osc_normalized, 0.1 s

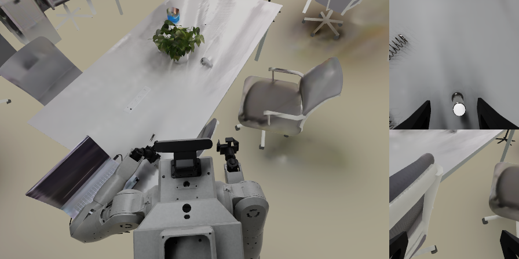R 443 -247 160, 94 0 -35, 1 -100 2, 90. L 423 215 59, 32 -42 -85, -79 -61 0, 46. Camera -122 -24 1362, 48 -2 -88, -7 -100 -2

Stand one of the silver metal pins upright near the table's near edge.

[0.000, 0.000, 0.000, 0.000, 0.000, 0.000, -0.99, -0.009, -0.017, -0.023, -0.008, 0.009, -0.005, -0.04]
